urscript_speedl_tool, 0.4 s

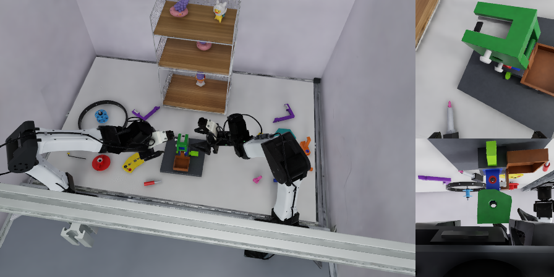R -39 1067 682, -94 28 19, -20 -3 -98, 69. L -179 1064 654, 49 74 46, 28 37 -89, 66. Camera 1202, 1 84 54, 100 -1 0

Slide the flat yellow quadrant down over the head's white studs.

speedl(in_tool([-0.028, -0.046, -0.097, 0.34, 0.05, 0.34]), a=5) # right
rq_move(74) # right
speedl(in_tool([-0.040, -0.016, 0.004, -0.14, -0.42, -0.13]), a=5) # left
rq_move(51) # left
